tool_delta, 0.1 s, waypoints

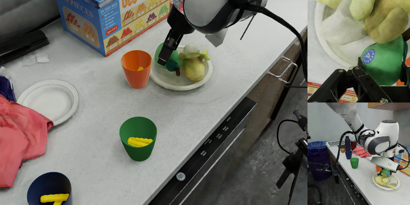R 32 565 646, -30 95 9, -35 -2 -93, 53. Camera 612, 0 76 65, 100 0 0

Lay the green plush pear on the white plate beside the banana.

R499497515503498501459
